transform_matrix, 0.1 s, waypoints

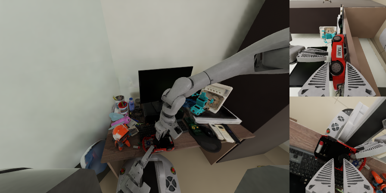R 197 -80 105, 7 7 -100, -54 84 3, 28. L 143 -19 42, 79 -61 1, 1 -1 -100, 52. Base. Camera -118 25 645, 84 0 -55, -1 -100 -1
right matrix: -0.840 -0.539 0.065 0.197 -0.534 0.842 0.072 -0.080 -0.094 0.025 -0.995 0.105; gripper: 0.028
left matrix: -0.612 0.011 0.791 0.143 -0.791 -0.006 -0.612 -0.019 -0.002 -1.000 0.012 0.042; gripper: 0.052
base: 0.000 0.000 0.000

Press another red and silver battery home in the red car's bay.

right matrix: -0.710 -0.700 0.070 0.194 -0.693 0.713 0.107 -0.035 -0.125 0.027 -0.992 0.104; gripper: 0.029
left matrix: -0.614 0.010 0.789 0.143 -0.789 -0.008 -0.614 -0.019 0.000 -1.000 0.013 0.042; gripper: 0.012
